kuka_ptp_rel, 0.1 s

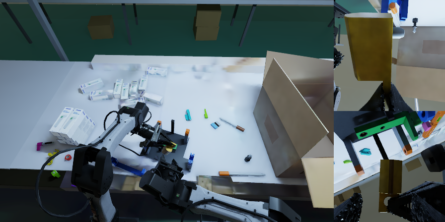R joints 70 75 50 -29 53 -103, 230 6 192, 87 5 -48, 18 89 42, 51. L joints -14 106 87 -69 65 -95, 299 -2 211, -22 -88 -42, 97 -22 -5, 6. Camera -53 -8 872, 62 3 -78, 4 -100 -1

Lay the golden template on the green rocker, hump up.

R: PTP_REL {A1 -1.00, A2 0.37, A3 -0.30, A4 1.60, A5 -1.19, A6 -1.01}
R: GRIP(55.4)
L: GRIP(0.0)
